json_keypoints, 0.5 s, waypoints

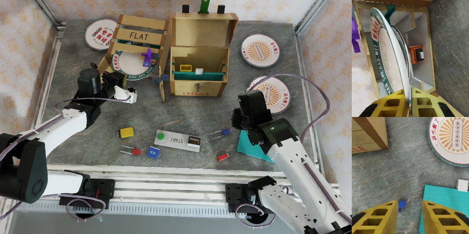R 258 -247 134, 49 -5 -87, -14 -99 -2, 28. L 407 190 117, 78 -37 -51, -47 20 -86, 5. Camera 10 -29 844, 32 2 -95, 3 -100 -1
{"right": {"points": [198.6, -240.8, 237.7, 261.2, -223.2, 134.1, 254.6, -270.3, 133.0]}, "left": {"points": [313.6, 233.8, 177.7, 401.1, 192.3, 105.8, 412.7, 187.3, 127.2]}}

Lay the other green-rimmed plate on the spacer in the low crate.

{"right": {"points": [198.5, -240.8, 237.7, 260.9, -223.0, 134.0, 254.4, -270.3, 132.9]}, "left": {"points": [366.2, 224.4, 170.7, 453.8, 183.0, 99.2, 463.3, 178.5, 116.3]}}
